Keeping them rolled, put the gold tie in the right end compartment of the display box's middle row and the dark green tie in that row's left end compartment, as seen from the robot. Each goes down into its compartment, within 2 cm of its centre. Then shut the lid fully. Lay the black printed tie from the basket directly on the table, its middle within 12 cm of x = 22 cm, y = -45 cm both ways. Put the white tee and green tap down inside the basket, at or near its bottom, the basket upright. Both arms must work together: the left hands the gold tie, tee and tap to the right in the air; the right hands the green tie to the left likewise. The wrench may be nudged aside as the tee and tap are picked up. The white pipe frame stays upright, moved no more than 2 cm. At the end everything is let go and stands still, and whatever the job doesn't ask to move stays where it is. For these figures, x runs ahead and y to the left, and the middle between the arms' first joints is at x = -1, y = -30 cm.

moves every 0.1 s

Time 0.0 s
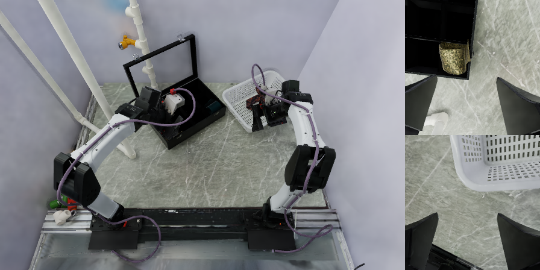C559 R568698379463586535589522540089 L472693376548576544567500426088

R496500506501500499461 L500502502498496500487
R492501512502499499461 L499504503496491500487
R486501522503498498472 L499506505494485500491
R481501531505498497500 L498508508492479500500
R478497540507498496500 L499508510490475500500
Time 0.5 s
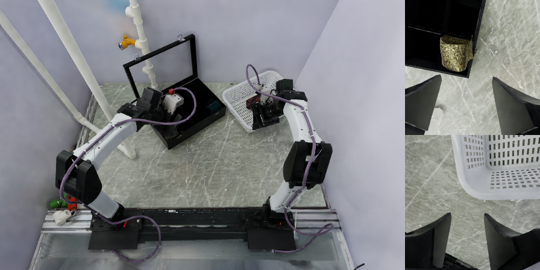C559 R564701382464588532588520542050 L470696376541580544576497434076

R478493544509498496500 L500505512490473500500
R478491546510499496500 L500502513491471500500
R478492546510499496500 L499501513492470500500
R478494544510499496500 L499502511491470500500
R478494544510499496500 L499503511491470500500
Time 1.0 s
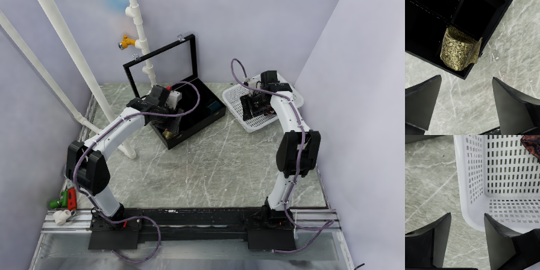C559 R555702396468587536587513547050 L470700379526586544592492461076

R479493544510499496500 L498503511491470500500
R478492544510499497500 L498504510491470500500
R478492544510499497500 L498504509491470500500
R478493541510499497500 L498504508491470501500
R484492531508500498500 L498502506493477501500
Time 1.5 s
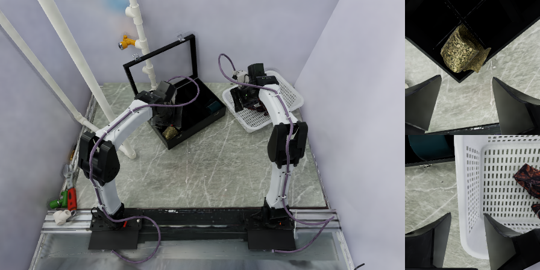C559 R547703409470586541586505551050 L469704383511592539599491493076

R487492527507500498500 L498502505493477501500
R489491525507500498500 L497503505493476501500
R492490521507500499500 L498501505495481501500
R493492513504500499500 L497503506494479501500
R495493508503500500500 L496504505492477502500
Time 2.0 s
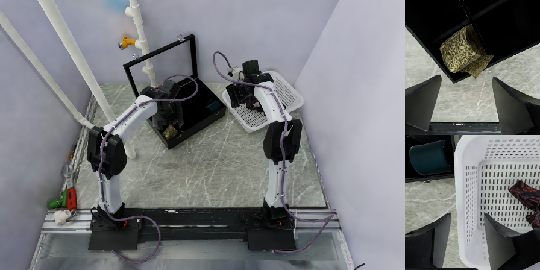C559 R545703414472585544585501552050 L469707384503595532599492515076

R497492508503501500500 L496504508491473502500
R497493506503501500500 L495505507491473502500
R497493506 L493505502492477503500
R497494505 L491504501492478503500
R497495505 L490502503493478503500
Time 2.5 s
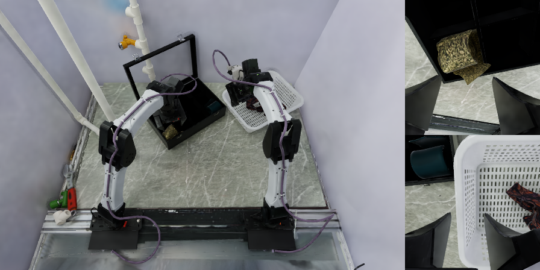C559 R544701415472584546586500552050 L470710386495598522592496539076

R499498503 L491501504494480503500
R500500502 L490503503494481503500
L490503502493481504500
L491501501495485503500
L491500501497489503500
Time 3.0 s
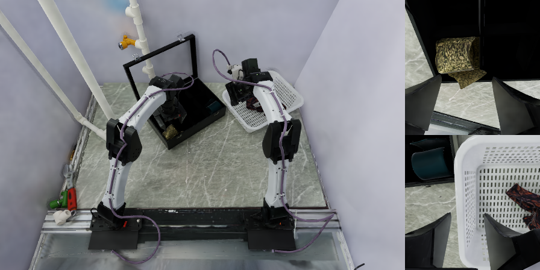C559 R544701416472584546586500551050 L470711388491599514584500555076

L491499497498493503500
L492498498499495503500
L492497500499496502500
L492497500499497503500
L493497501500497502500
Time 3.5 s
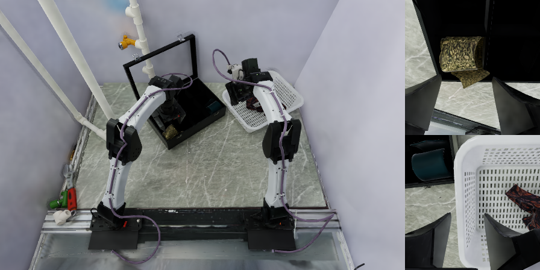C559 R544701416472584547586500551050 L469711387489599512582502558076

L495498502
L498501501
hold
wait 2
R495505505 L500504500
R490510511498500499500 L499508500
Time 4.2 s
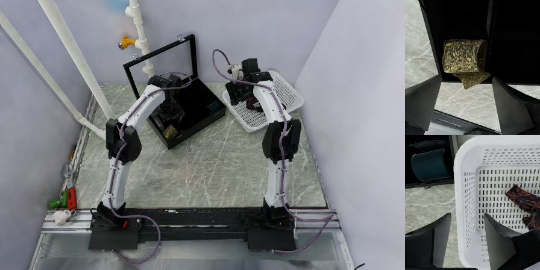C559 R544701417472584547586500551050 L468711387488598512581503559076

R484515517497500499500 L498513501
R481516518497500499500 L497517501
R484514510496501498500 L498514503
R490512503496501498500 L499512505
R496509500497501499500 L500510506503501499500
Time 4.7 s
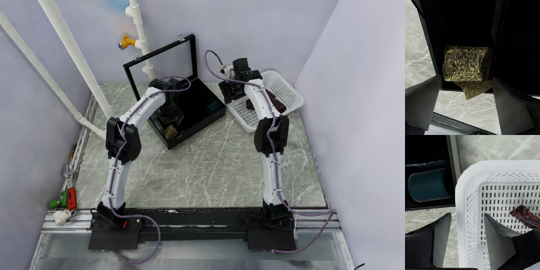C559 R538709424473585545586500552050 L466716387487599510580505560076

R499508498 L500510506
R499507498 L499509505
R499509498 L499508504
R499512498 L499509504
R500515498 L499509503
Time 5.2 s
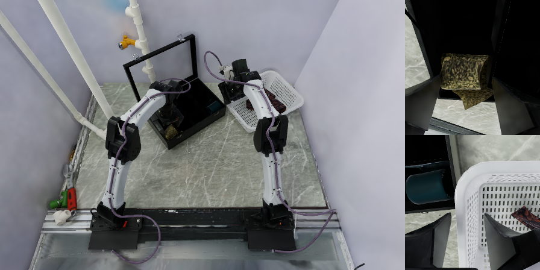C559 R537711424473585545586500551050 L466720388487599511580504560076

R499514498 L499508503
R499511498 L499507503
R499507498 L499504502
R500505498 L500501503
L500501502
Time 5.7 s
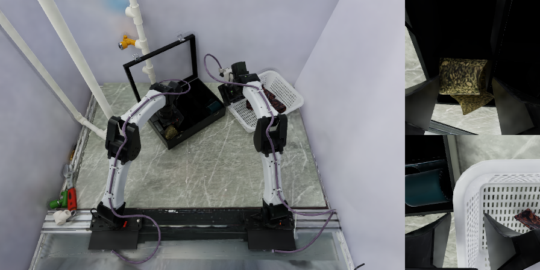C559 R537714424474586544586500551050 L466722388487598511580504561076

R499501498
R500501497
R500501497
R500501497
R500499498 L500497500
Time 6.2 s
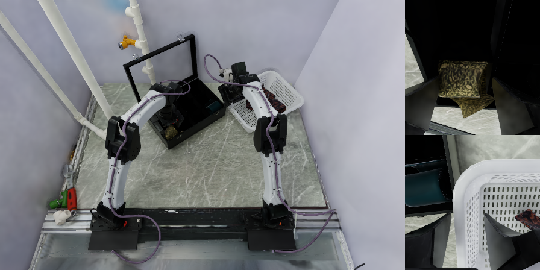C559 R538715424474586544586500551050 L466723388487598511580504560076

R499499498 L500497500
R499497499 L500497500
R499497499 L500497500
R499496500 L500497500
R500497500 L500498500
R500497500 L500497500
R500497500 L500497500
R500497500 L500498500
R500497500 L500498500
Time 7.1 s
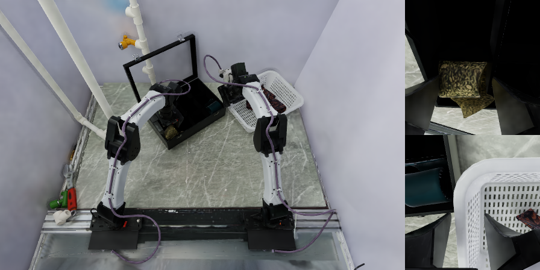C559 R537715424474586543586500551050 L466722389487598512581503559076

R500497500 L500498500
R500497500
R500497500
R500497500
R500497500
R500497500
R500497500
R500497500
R502497501
R504497502
R506497504 L500500499500500500465
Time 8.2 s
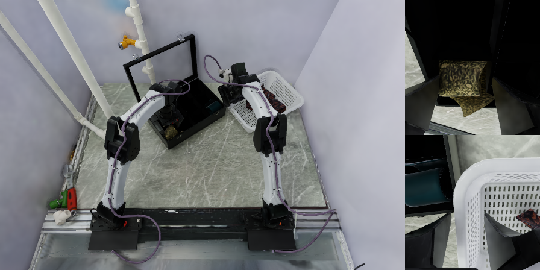C559 R537715424474586543586500551050 L466722389487598512581503559072

R509497505 L500500499500500500465
R510497506 L501500500500500500474
R510498507 L501500500500500500490
R509500506 L501500500500500500490
R508503505 L501500500500500500490
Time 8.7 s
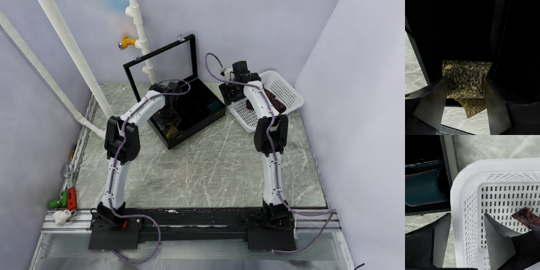C559 R539713425474586545586500550050 L466722389487598512581503559051

R505505503 L501494499501500501490
R504506502 L501487498
R504506503 L502477498503500502490
R504506503 L503468497504500503490
R502502502 L504460499507500503490
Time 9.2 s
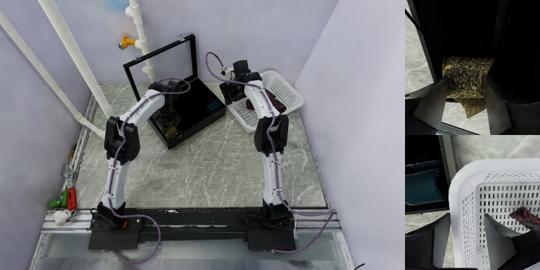C559 R539712425474585545586500551050 L465719388485598513581504559051

R498500499 L505456499507500504490
R496493497 L505458497507500504490
R494487495 L504462496506499504490
R493484494499500500500 L505474497504499501490
R494487492 L506481500503499497490
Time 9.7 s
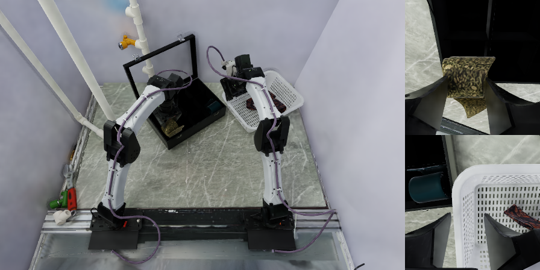C559 R539704426473584548586499551050 L466707388483597520581502558051

R490497486498500501530 L511488505504499492490
R484498483501499502530 L515491507504499487490
R474500476505499504522 L516492507504500488490
R466490474510499506500 L513495506503500490490
R461477478517499508500 L509498505502499494490
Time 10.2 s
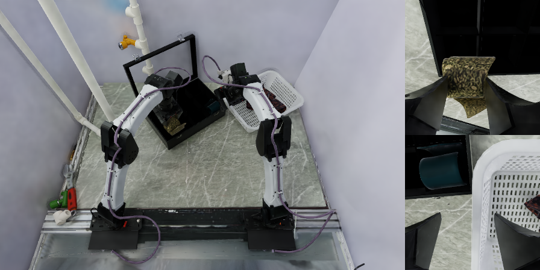C559 R534709415472586542584502554080 L469704389490597523581495558051

R459471484521499510500 L507501504501499495490
R461474485521500510500 L506501503501499496490
R463481484519501510500 L506501503501499496490
R463485483518502509500 L505500502501499497490
R463486482518502510500 L504498502
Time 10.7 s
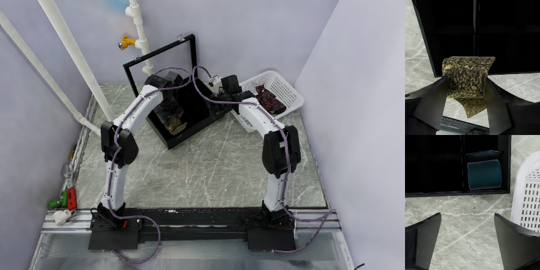C559 R521705404463575555582499557080 L470705389493597523581492558051

R463484481518502510500 L502498501
R464482481518502511500
R465481481518502511500
R466482481517503511500
R466483480517503511500
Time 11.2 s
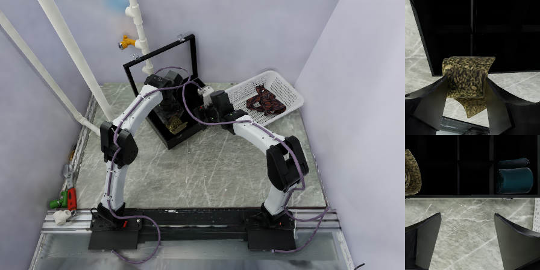C559 R507703393455563564580496560080 L471704390494597524581491558051

R467484479517503511500
R467484478517503511500
R468483477517503512500
R468482477517503512500
R470482479516503512500
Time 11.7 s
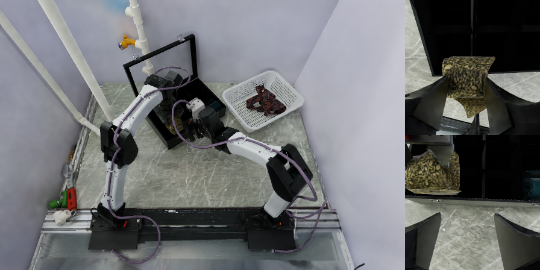C559 R494702381449550570578492563080 L471704390494597524581491558051

R479482487513504511500
R483483490511504511500
R488484491510505510500
R488486489509504509500
R488488488508503508500
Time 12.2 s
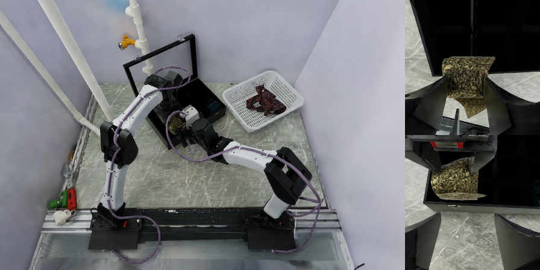C559 R487700376446539574578490562080 L471704390494597524581491558051

R492489492507503508500
R495490494506504507500
R497491495505504507500
R495491493505503507500
R494493492504503507500
